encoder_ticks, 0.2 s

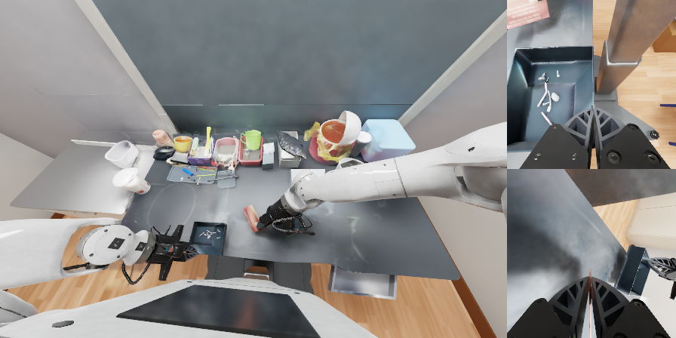R joints -15 -51 -40 -102 -64 -27 -9, 199 1 51, -35 62 -70, -40 58 71, 1. L joints 116 8 -45 -128 -14 3 -13, 89 219 53, -2 -49 -87, -100 1 2, 2. Camera 91 -18 630, 53 8 -84, 7 -100 -5
1873,1473,1587,892,1325,1740,1951,1,3364,2139,1541,597,1893,2079,1895,2

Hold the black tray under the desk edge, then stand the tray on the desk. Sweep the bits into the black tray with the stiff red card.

1837,1510,1585,950,1346,1748,1870,0,3333,2076,1489,655,1891,2081,1809,0
